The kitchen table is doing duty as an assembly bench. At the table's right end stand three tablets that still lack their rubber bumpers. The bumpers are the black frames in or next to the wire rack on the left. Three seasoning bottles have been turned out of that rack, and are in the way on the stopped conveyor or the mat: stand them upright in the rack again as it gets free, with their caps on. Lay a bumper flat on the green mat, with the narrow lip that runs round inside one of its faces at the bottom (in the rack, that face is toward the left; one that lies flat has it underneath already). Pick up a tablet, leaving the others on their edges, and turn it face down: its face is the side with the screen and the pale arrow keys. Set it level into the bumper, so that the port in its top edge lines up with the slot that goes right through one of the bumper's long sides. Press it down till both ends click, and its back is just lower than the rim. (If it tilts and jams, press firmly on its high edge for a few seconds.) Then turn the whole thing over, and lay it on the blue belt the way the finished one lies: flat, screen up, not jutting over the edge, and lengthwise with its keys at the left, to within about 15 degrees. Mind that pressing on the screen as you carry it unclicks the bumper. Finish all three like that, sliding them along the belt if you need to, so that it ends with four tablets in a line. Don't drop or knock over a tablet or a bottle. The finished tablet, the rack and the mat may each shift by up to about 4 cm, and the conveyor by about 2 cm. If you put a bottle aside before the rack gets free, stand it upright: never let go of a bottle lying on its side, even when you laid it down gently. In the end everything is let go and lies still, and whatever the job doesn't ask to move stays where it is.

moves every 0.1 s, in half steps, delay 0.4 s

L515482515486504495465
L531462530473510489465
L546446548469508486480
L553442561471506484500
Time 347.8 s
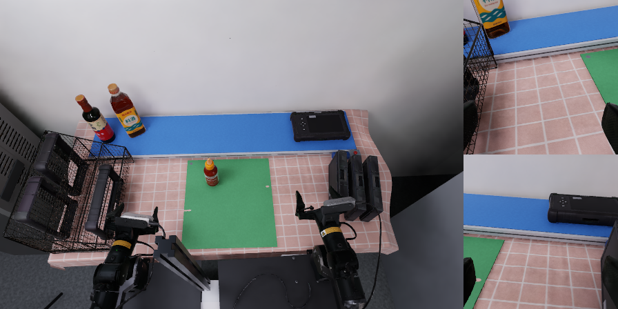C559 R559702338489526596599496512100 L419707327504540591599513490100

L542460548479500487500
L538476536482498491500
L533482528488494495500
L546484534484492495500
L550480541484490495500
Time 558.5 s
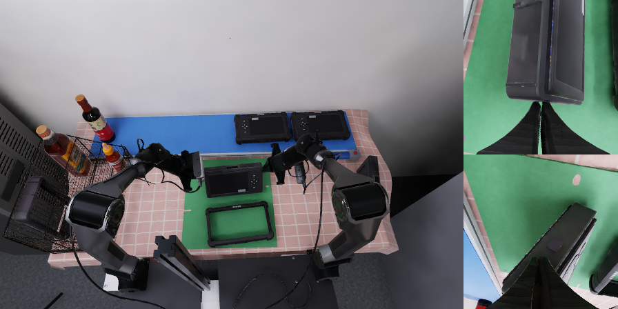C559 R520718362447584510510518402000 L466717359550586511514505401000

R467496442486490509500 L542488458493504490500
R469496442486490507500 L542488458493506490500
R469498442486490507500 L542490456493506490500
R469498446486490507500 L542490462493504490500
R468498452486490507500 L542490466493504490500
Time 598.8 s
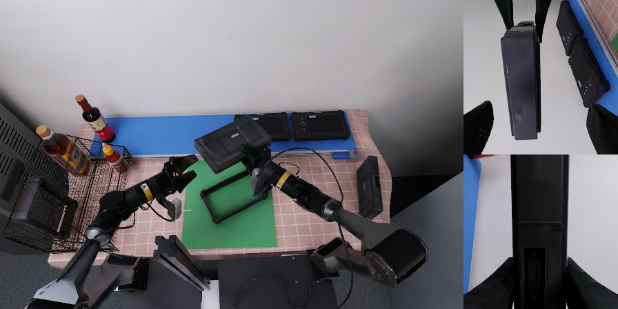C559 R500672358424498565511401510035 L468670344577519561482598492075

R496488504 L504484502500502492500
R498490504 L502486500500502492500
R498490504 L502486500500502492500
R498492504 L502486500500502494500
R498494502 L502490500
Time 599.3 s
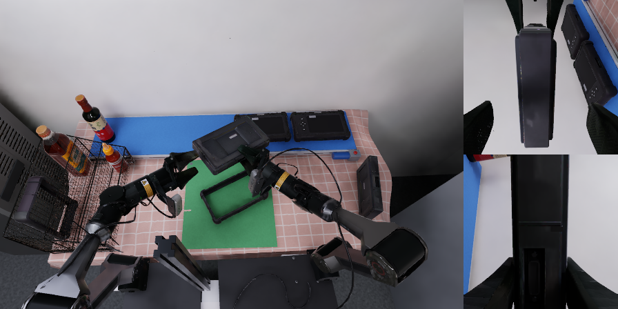C559 R499672358423498564510401510035 L469668345579517559485598492075

R500496502 L502494502
L502496502
hold
hold
hold
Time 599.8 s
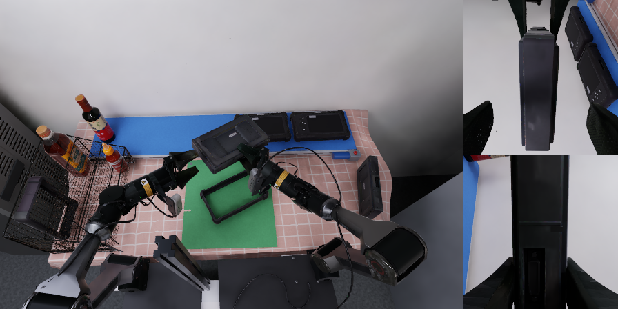C559 R499671358424497564511401509035 L469666345580515559487599492075

hold
L511500511
L521502519
L525502525
L515504521
L513506519502496504480
L513504515502498504480
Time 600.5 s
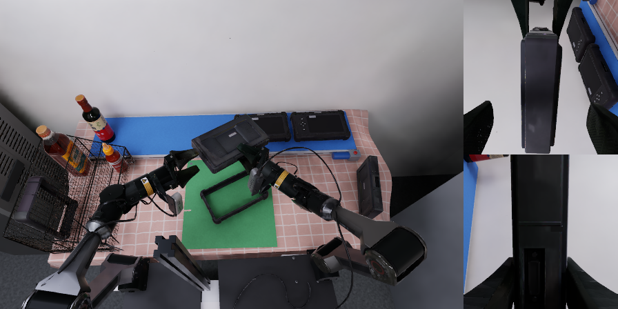C559 R499671358423497564511401509035 L471666346580514558488599492075

L513504515502498504490
L513504513
L513504513
L513504513
L509504511
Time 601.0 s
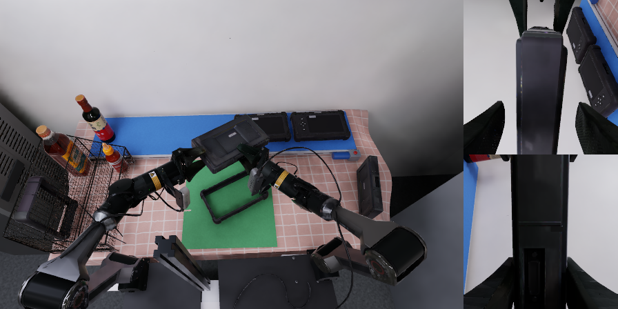C559 R499671358423497564511401509035 L475667350580515558488599491056

L504504506
L502504504
L500502502502498502460
L500502502502498502460
L500502502502498502460
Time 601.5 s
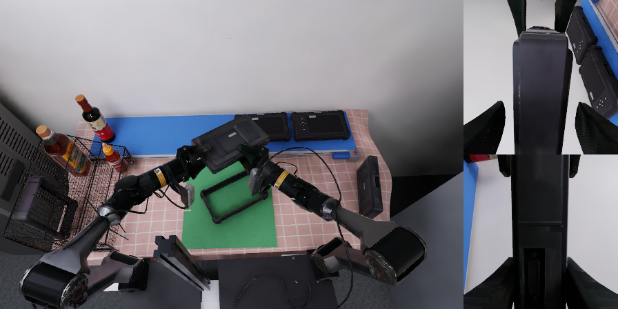C559 R499671358423497564511401509035 L477667352580516558488599491056

L498504502502500502466
L498504502502500502466
L498502500500500502466
hold
hold
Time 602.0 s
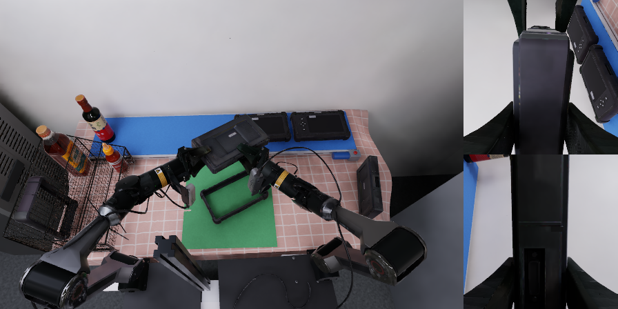C559 R499671358423497564511401509035 L478667352580515559488599491035

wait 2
R500500498500498500540
R500500500500498500540
R498502498500498500538
R498512498498500496518 L502496498
R500518498496500496500 L502490498
R500518498496500496500 L502488498
R500518498496500496500 L502488498
R500516498496500496500 L502488498
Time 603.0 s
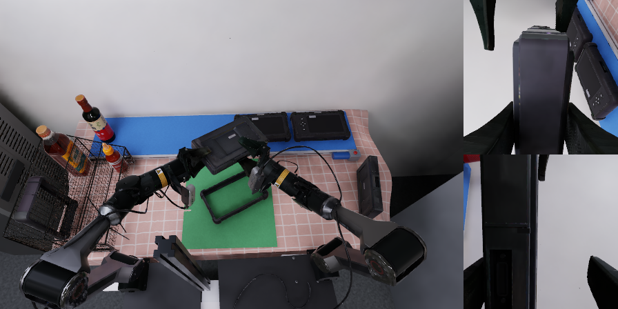C559 R499668359423493564514401507078 L477669352579518559485598490035

R500516498 L502490498
R500516500 L502490498
R527518483496500496500 L502490498
R552520469494502494500 L502490498
R570522460494502494500 L502490498
R555520473494502496500 L502490498
R561524485492504496500 L500492500
R573524490492504496500 L502492500
R579524490490504495500 L502494500
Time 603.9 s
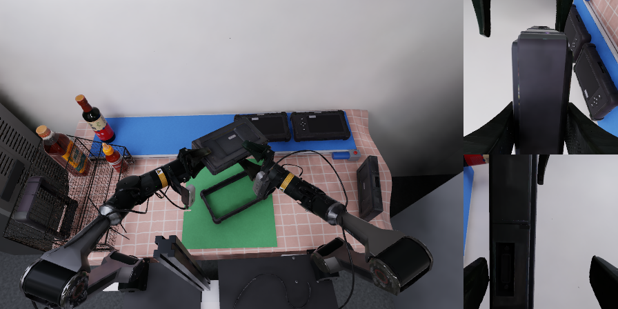C559 R503669354422494563513401506079 L477670352579518558485598490035

R567538491480514499500 L502494498
R556552495470524504500 L502494498
R550562505462532506500 L500506494
R549566515458540508500 L498516492500502500490
R551568521456542508460 L499524488496502502490
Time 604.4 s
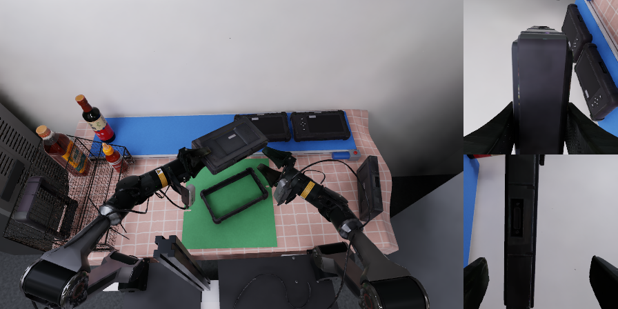C559 R517670350423496564512401507079 L477669353579518559485598489035

R553566525455542510460 L499530484494504502490
R553566527455542510460 L499532486494504502490
R551564527454540508460 L499532484494504504490
R547564526452538505467 L499532484496504504490
R543560526452536505485 L497534486494502502490
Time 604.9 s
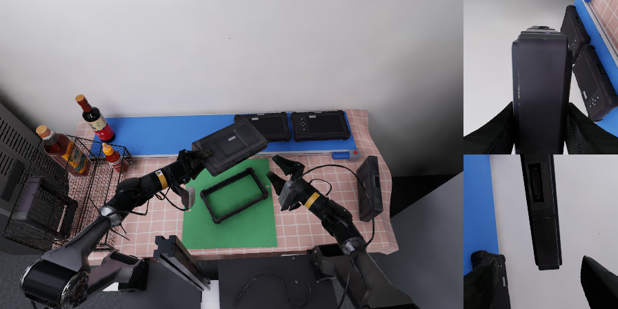C559 R524679349436507576519405525056 L477671352579518558485598489035

R539552526454536506500 L497534484494504504490
R535548526454534506500 L497534486494504502490
R531552522452534504500 L499534486494504502490
R529552520450532503500 L499536484494504504490
R527552513450532503500 L499536482494504502490
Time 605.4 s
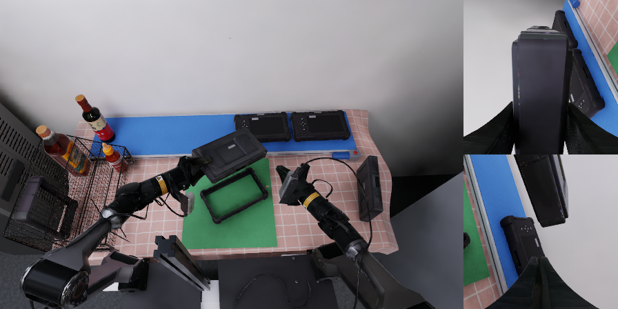C559 R532689353453526584532416544000 L477677349580522556483598486035

R526550509450532503500 L499534482494504502490
R526550505450530503500 L499534482492504502490
R528548503448530503500 L499532484492504502490
R528546501448528503500 L499532484492504502490
R528546497448528503500 L499534482492504502490
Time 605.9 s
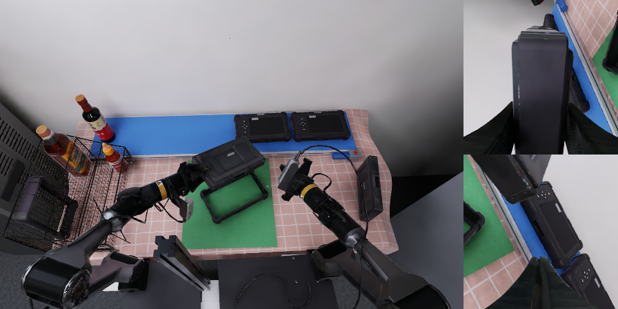C559 R536696357467548581545433558000 L476683346580525554482597482035

R528546495448528503500 L499536480492506502490
R530546496448526503500 L499536480492506502490
R528546495448524505500 L499534480494506502490
R524544495450524505500 L499534478494506502490
R516544495448522505500 L499534478494506502490
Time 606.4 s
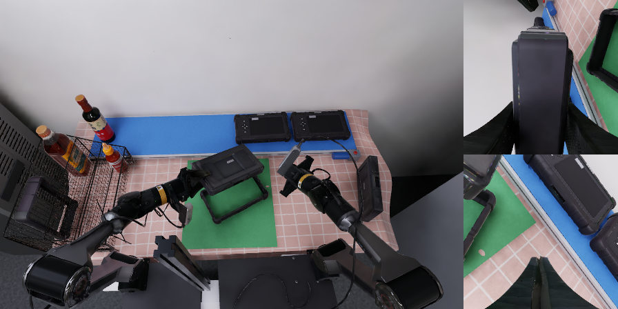C559 R539702358478570568560455566000 L475689344580529552480595478035

R512544495448522507500 L499532478492504502490
R504542498445522509500 L499532476492504500490
R496540500445520509500 L499532476490504499490
R482536501445520511500 L499534476490506499490
R472534501445518511500 L499534476490506499490
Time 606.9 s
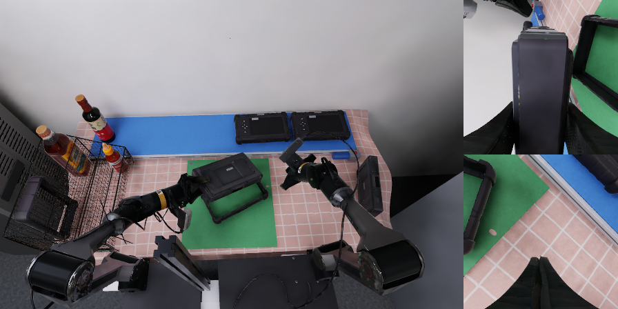C559 R543710359484587546572478566000 L474695341581532550477594475035

R456532502445518509500 L499532474490506499490
R450528499448514507500 L501530474490506499490
R456522494458512506500 L503524478492506500490
R463518488464508504500 L503516482494506498490
R467514486470506502500 L503508484496504498490
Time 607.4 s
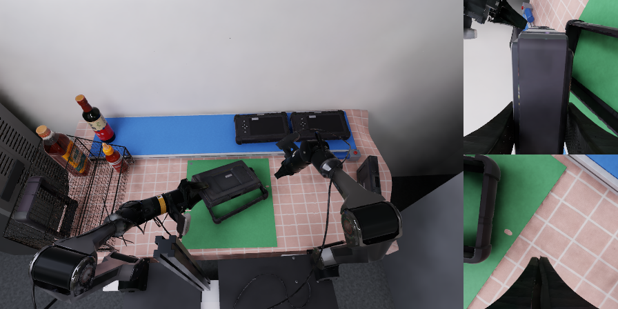C559 R539716363482597519581504559000 L473700338580536548476593470035

R471512484472504503500 L505506486496504498490
R477512483476504501500 L505506486496504498490
R481510483478504501500 L505506486496504498490
R483510483480502501500 L503504488
R485508483480502501500 L503502490
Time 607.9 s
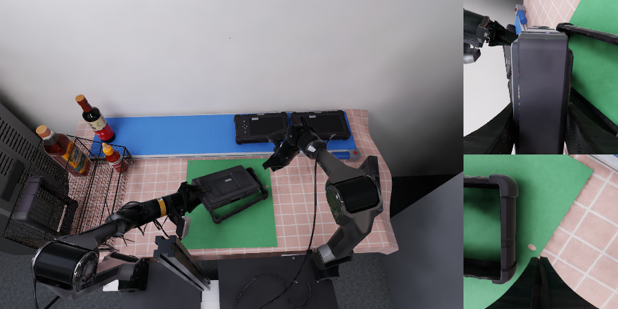C559 R531719365479598501584517551000 L473703337580538546476592468035

R485508483480502501500 L502502494
R487508483480502501500 L502502496
R493506484484502499500
R499506484486500499500
R501504482488500499500
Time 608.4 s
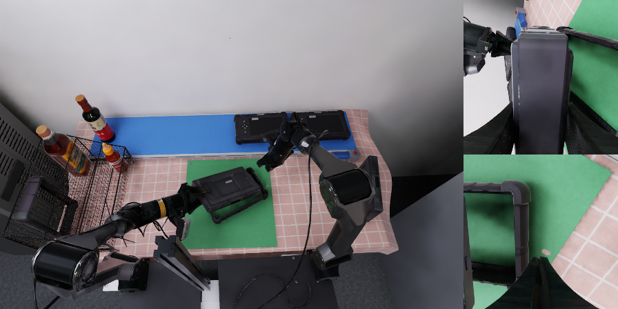C559 R526720366479597494585522548000 L473703336581537545476591467035

R503504482488500499500
R503504482488500499500
R503504482488498499500
R503504486490500499500
R500502492
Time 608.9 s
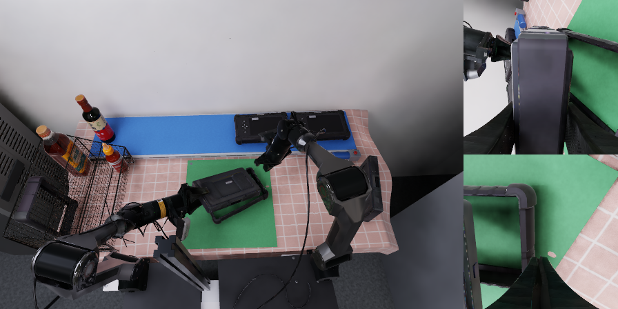C559 R525720366478597492586523546000 L473704335581537544476591467035

hold
hold
hold
hold
L500514500
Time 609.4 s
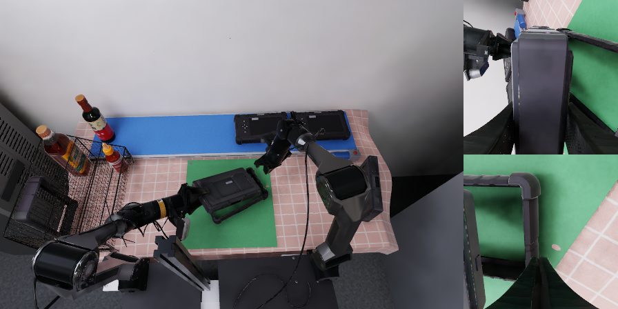C559 R525721363479597487585525545000 L473704335581537544476591467035

L500528500
L500536502502502502490
L500538502
L500522506
L498508508
L495498510
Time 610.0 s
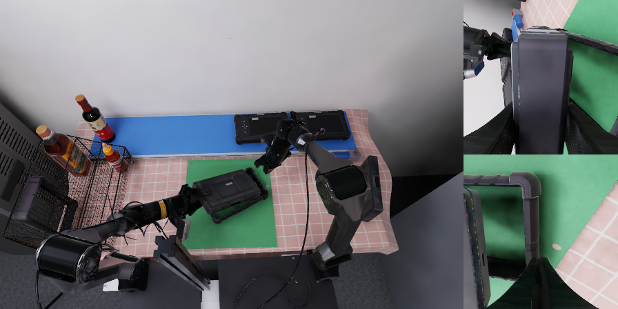C559 R525721363479597486586525545000 L473707335581538544476591465035

L495496510
L498500508514506503490
L502504504522510509490
L502508502527512513490
L502508502529512514490
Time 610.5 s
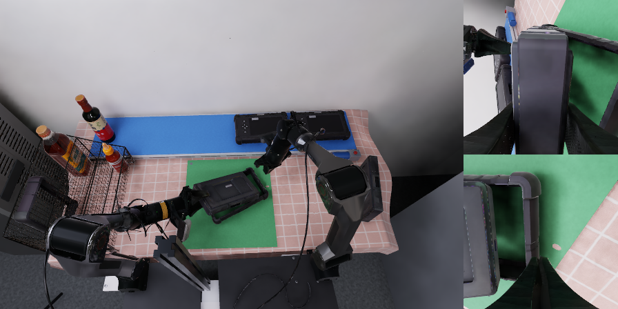C559 R525721363479597486586525545000 L473711336581539543475590465035

L502514502522508509490
L502520502514504503490
L500524500506502500490
L500526498
L498530494502500502490
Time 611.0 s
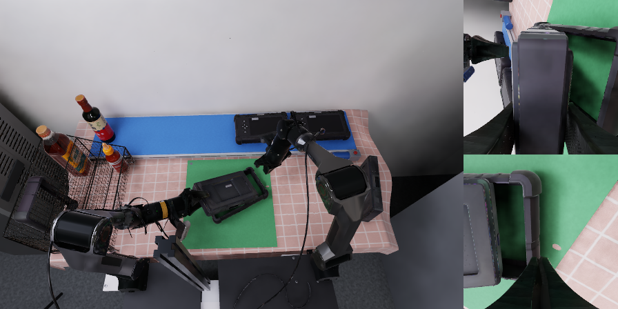C559 R525721363479597486586525545000 L472713337581539543467592478035

L496534492500500504490
L496524492500500504540
L496516494498500504540
L494516492496500506540
L495522488493502510538
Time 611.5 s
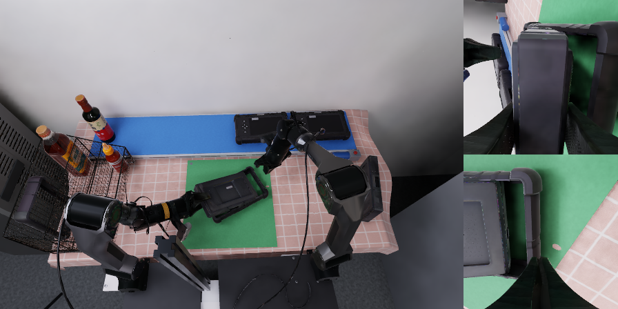C559 R525721363479597486586525545000 L473718337582538543467593482035

L493526488493502510523
L493526488493502510509
L495522488495502510500
L497520488496502508500
L497516490496502506500
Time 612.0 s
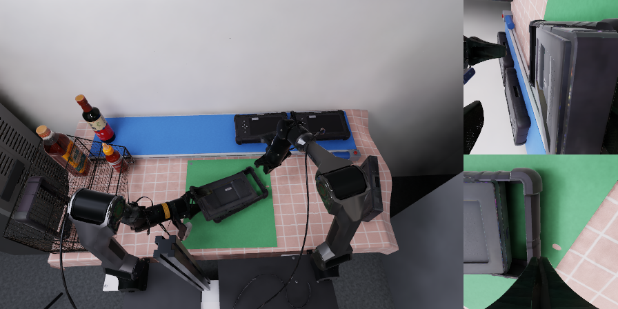C559 R525721363479597486586525545000 L473718338582535545469594484094

L497514490496502506500
L496512492496502504500
L471504480494496504500
L445494471492492504500
L447490473492490502500
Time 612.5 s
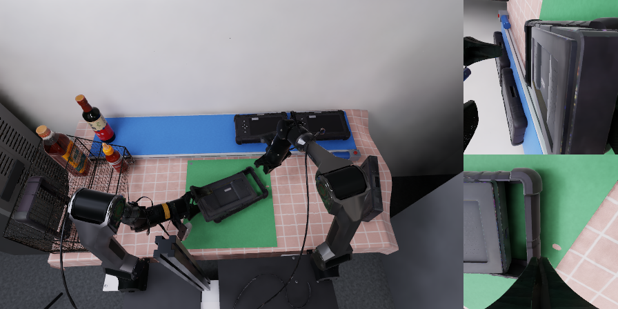C559 R525721363479597486586525545000 L473719338582537545467593483099

L465494482486482501500
L476498493480472501500
L478502501474462501460
L480506505470458498460
L482510509468456498460
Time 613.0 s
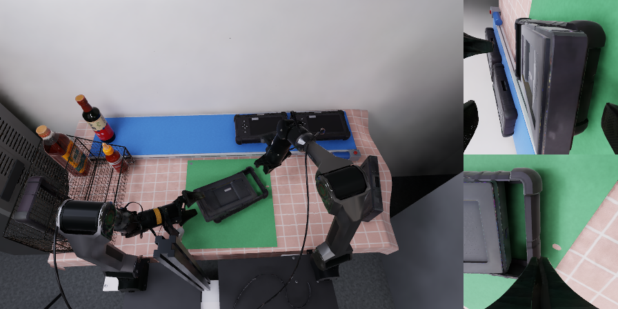C559 R525721363479597486586525545000 L466719333579541545465591478099

L484512509468456496460
L486514507468456496460
L488512505468456494465
L490508503468456494480
L494502506468458492500
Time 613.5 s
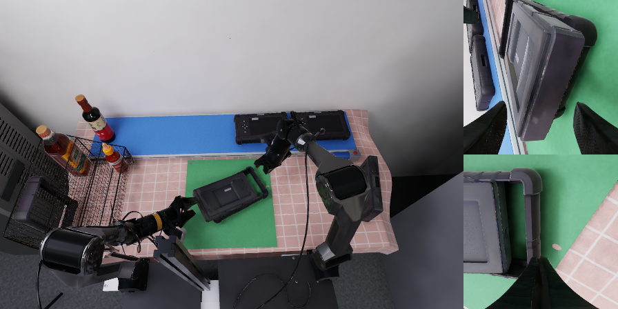C559 R525721363479597486586525545000 L462720332566552554470584455044

L498496508468458490500
L502492508469460488500
L504490506467460488500
L506488504465462488500
R488508497 L508486504465464488500
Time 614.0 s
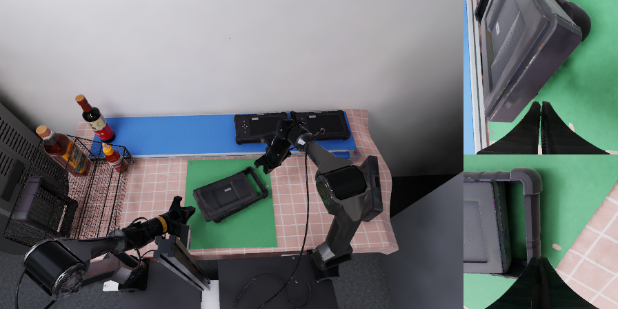C559 R525721363479597486586525545000 L460724331550565557485571431000

R476516495 L508484502463466486500
R468524492502500502500 L508484502463468484500
R464530492 L508482502463470482500
R468536492 L508484502463474482500
R470538490 L510486505463476480500
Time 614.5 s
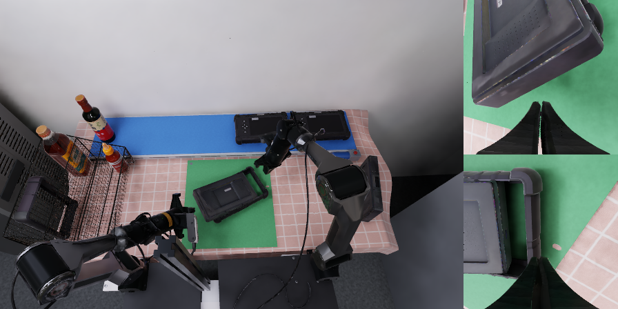C559 R524721363479597486586526545000 L459725331539577551507553415000

R476538491 L510488505465476480500
R482536491 L508494506469480482500
R486532493 L506496506475482487500
R492522496 L506494506484490491500
R494520496 L506492506488492491500
